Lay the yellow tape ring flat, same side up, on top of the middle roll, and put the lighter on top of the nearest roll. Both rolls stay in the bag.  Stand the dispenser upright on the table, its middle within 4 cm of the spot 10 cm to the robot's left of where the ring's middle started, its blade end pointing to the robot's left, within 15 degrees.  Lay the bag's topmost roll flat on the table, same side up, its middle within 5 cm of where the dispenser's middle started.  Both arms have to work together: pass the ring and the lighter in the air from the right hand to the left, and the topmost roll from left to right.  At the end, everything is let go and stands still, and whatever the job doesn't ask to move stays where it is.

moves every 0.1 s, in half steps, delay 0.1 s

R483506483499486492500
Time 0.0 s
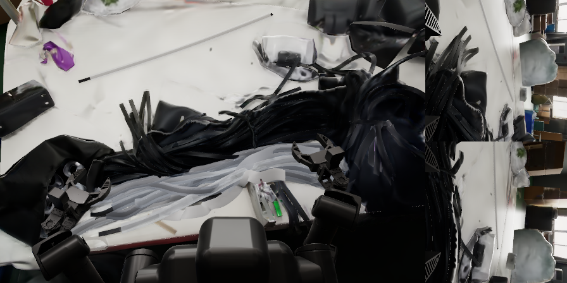C565 R585735370469526591594498533095e587766251 L397740333534527590594499465095e421759217

R467512468501472482500
R466514462500470478491
R466518462499470480491
R467514464499468480489e559474461
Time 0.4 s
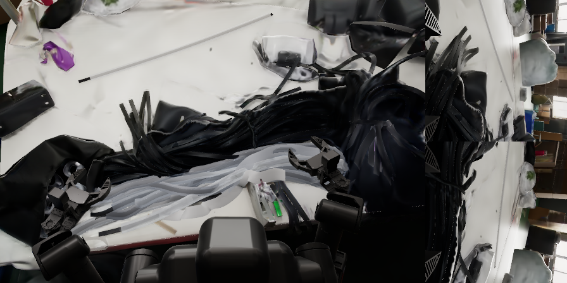C565 R577737363454530583584485552089e595763245 L397740333534527590594499465095e421759217

R471516467499468480493e562470470
R475514467500470478492
R473516467500470478495
R473514469500468478493
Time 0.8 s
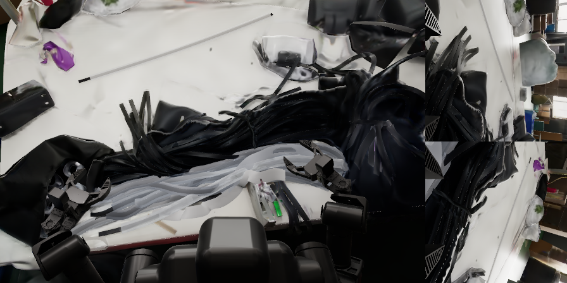C565 R570740356441538571566473570080e606757240 L397740333534527590594499465095e421759217

R472516471499468480495
R472514471499468480493
R472514471499468480495
R474514473499470480494
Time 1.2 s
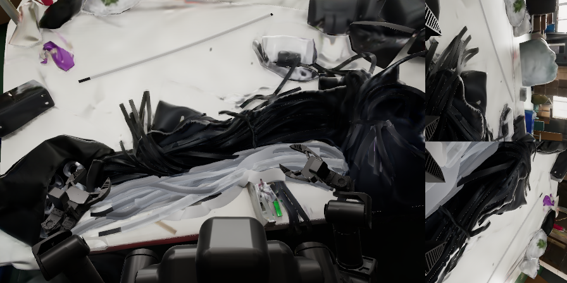C565 R563742349432549554540464584072e616751241 L397740333534527590594499465095e421759217

R474514473499470480500
R476512472500468478494
R476510474500468478495
R476510476499468480493
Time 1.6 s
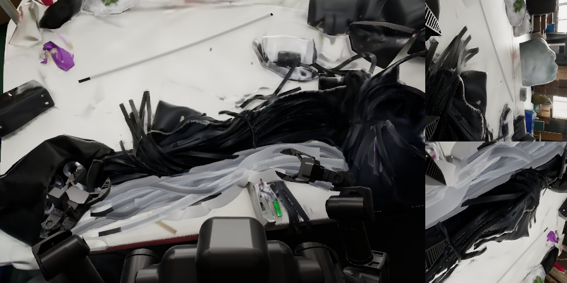C565 R559745344430559539517460590066e622745244 L397740333534527590594499465095e421759217

R476512476499468480495
R476510476501468480494
R476510474501468480500
R476510474500468478494
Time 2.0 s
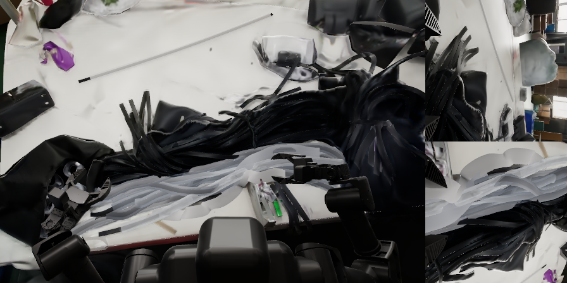C565 R553747337433571521486460590059e628736252 L397740333534527590594499465095e421759217

R476510474500468478495
R476508476501468480494
R474510473499468480495
R474510473499468480494
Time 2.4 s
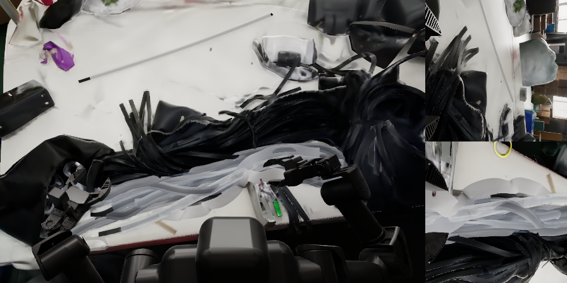C565 R548749332440579508462463585053e631730261 L397740333534527590594499465095e421759217

R474508473501466480495
R476510474502466478493e501466555
R474510473502468478495e494470558
R474510473502468478493
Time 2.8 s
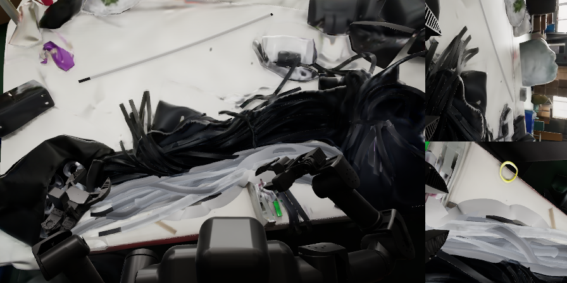C565 R543751326453588495438471573046e631725272 L397740333534527590594499465095e421759217

R470508473501466480495
R468508470501466482493e474492559
R468510470501468482495e476484557
R473514469503466482494
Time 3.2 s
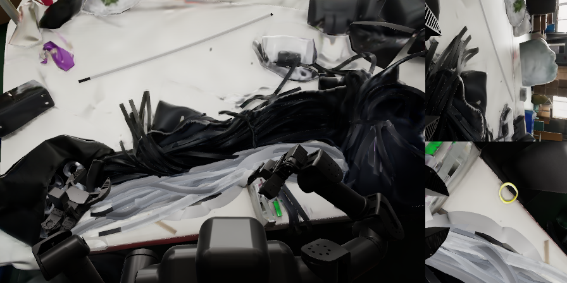C565 R537753320468594486419481556039e625725283 L397740333534527590594499465095e421759217

R468514470503464484500
R468516470502464486494
R468518470504464488500e474474548
R472520471504464488495e476470547
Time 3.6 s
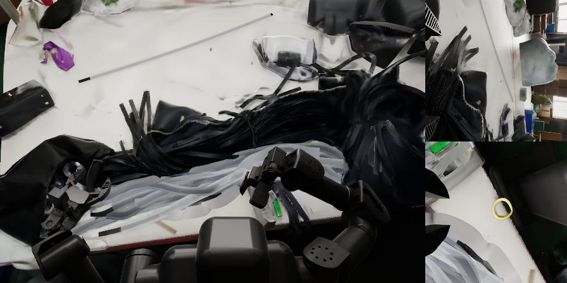C565 R531757313482597481406489532033e618724293 L397740333534527590594499465095e421759217

R472520471506462489500
R472520471506462491500
R474522473505462493500e467484537
R478524476505462495500
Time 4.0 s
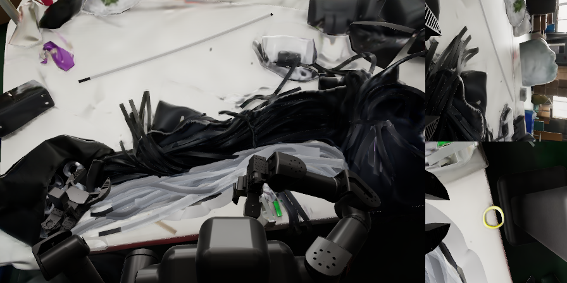C565 R525761307493598482400494505031e611721301 L397740333534527590594499465095e421759217

R478524476505462495500
R478524476505464497500e465484531
R477524478504464499500e466478531
R481524483504462499500
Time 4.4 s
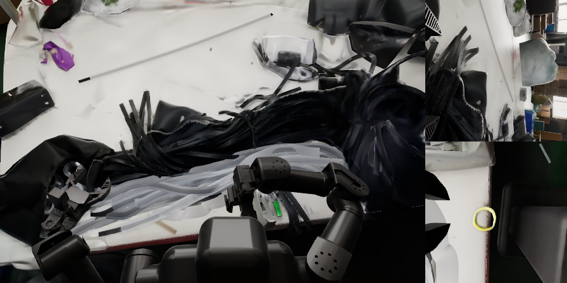C565 R520766302500599484403496477030e604719307 L397740333534527590594499465095e421759217

R481524481504462499500
R481524481506462501500e465480527
R481524483506462501500e465470529
R484524485506462499500
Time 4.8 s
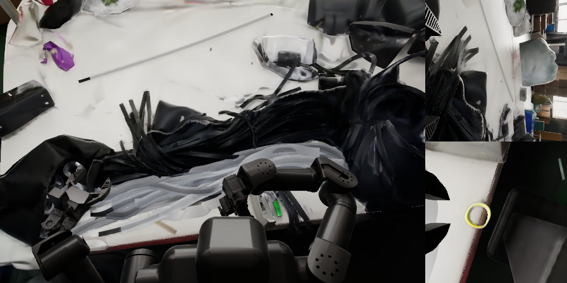C565 R516771298503599488413497451030e597717312 L397740333534527590594499465095e421759217

R483526483504462501500
R481526481504464501500e458476523
R481526481504464501500e455466525
R486522488506464499500
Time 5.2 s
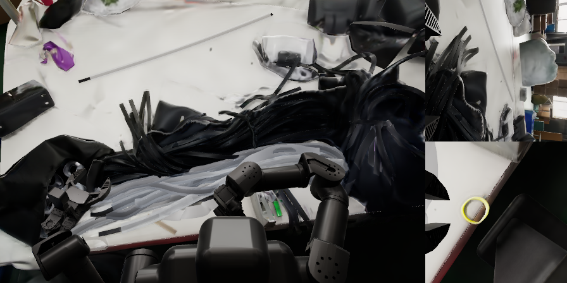C565 R512776293504600492430497429030e588714316 L397740333534527590594499465095e421759217

R486520488504470501500
R488516490504478501500e467474515
R495510495502488500500e482464513
R498506500502490498500
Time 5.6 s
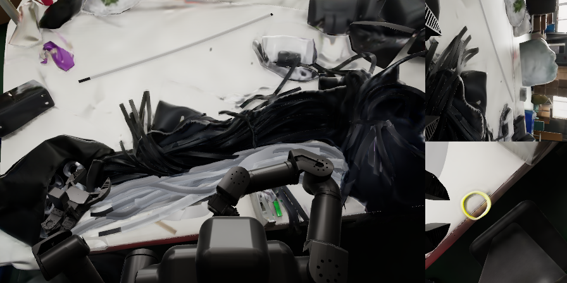C565 R509779291505600495443499418030e581711319 L397740333534527590594499465095e421759217

R495508495502488500500
R493510493502486500500
R493510493502488500500e481484507
R493510493502488500500e479484507
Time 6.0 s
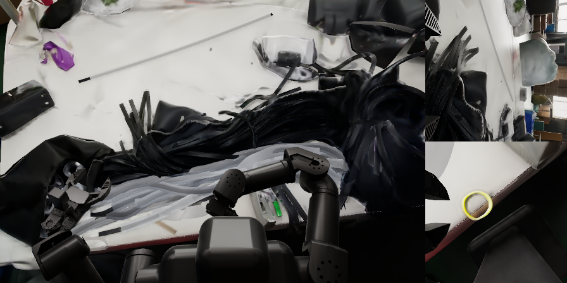C565 R508781289505600496450499413030e578709320 L397740333534527590594499465095e421759217

R496508497502488500500
R498506498500494500500
hold
hold
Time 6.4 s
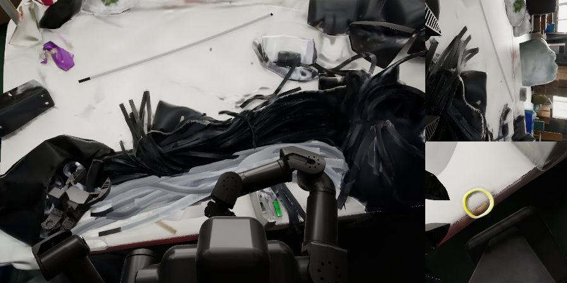C565 R508782289505600498455500411030e576708321 L397740333534527590594499465095e421759217

hold
R508528491
R517556483
R520556475
R518546479
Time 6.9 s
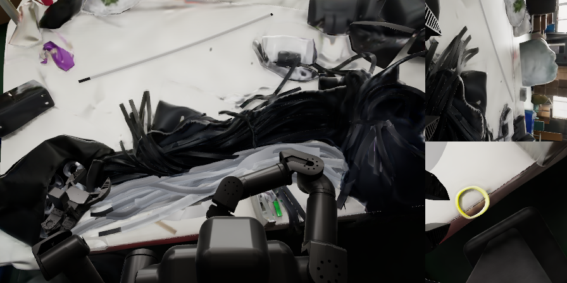C565 R510791287505600498455501411030e577714319 L397740333534527590594499465095e421759217

R515542482
R515538482
R511530486
R510522489
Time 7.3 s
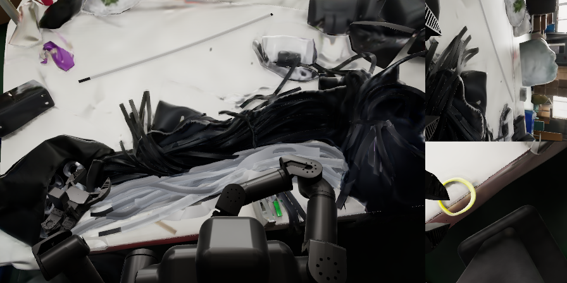C565 R512798284505600498455500411030e579718317 L397740333534527590594499465095e421759217

R507516493
R503514496
R500514498
R500514500
